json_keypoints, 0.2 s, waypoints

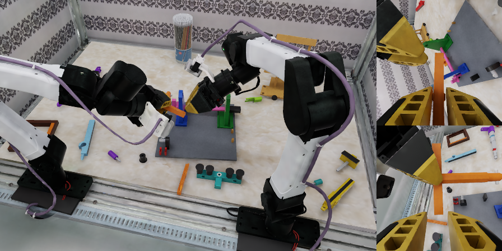R 184 -38 203, -33 77 -55, 93 15 -34, 25. L 168 24 202, 67 -51 -54, -39 37 -84, 16. Camera -433 -181 755, 69 17 -70, 23 -97 -1
{"right": {"points": [222.7, -129.8, 269.2, 162.7, -41.1, 210.5, 204.6, -34.4, 195.2]}, "left": {"points": [87.2, 84.9, 267.1, 160.8, 30.6, 187.3, 174.8, 17.4, 217.2]}}

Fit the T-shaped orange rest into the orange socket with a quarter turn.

{"right": {"points": [227.4, -144.7, 281.2, 164.3, -57.8, 223.2, 205.7, -50.1, 207.1]}, "left": {"points": [87.2, 84.2, 269.5, 164.1, 25.6, 197.6, 172.0, 18.4, 214.8]}}
